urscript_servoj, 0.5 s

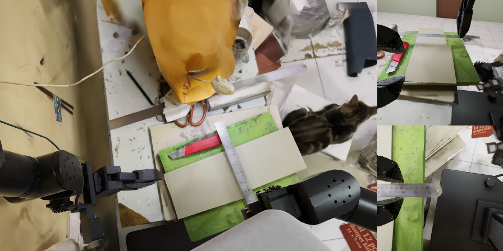R joints -4 -50 45 -133 59 -41 92, 171 -146 76, 4 1 -100, -16 99 0, 26. L joints 71 159 3 -108 -16 -3 42, 294 90 103, -5 -79 -61, -8 62 -78, 39. Camera 184 28 1029, 24 -5 -97, -20 -98 0
servoj([-0.0737, -0.8655, 0.7825, -2.3214, 1.0302, -0.7126, 1.6014]) # right
rq_move(184) # right
servoj([1.2365, 2.7730, 0.0447, -1.8857, -0.2838, -0.0601, 0.7399]) # left
rq_move(147) # left

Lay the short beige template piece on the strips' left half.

servoj([-0.0835, -0.8403, 0.8645, -2.2468, 1.1521, -0.6914, 1.5036]) # right
rq_move(255) # right
rq_move(144) # left
